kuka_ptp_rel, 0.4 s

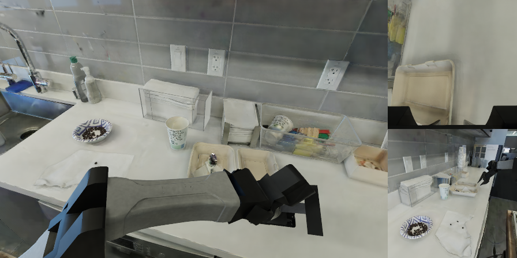R joints -55 142 129 -38 -18 35, 402 -447 71, 60 -31 -73, -80 -21 -56, 34. Camera 53 -374 564, 75 24 -62, 32 -95 2

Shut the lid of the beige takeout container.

PTP_REL {A1 0.08, A2 -0.04, A3 -0.03, A4 -0.10, A5 0.06, A6 0.11}
GRIP(33.7)
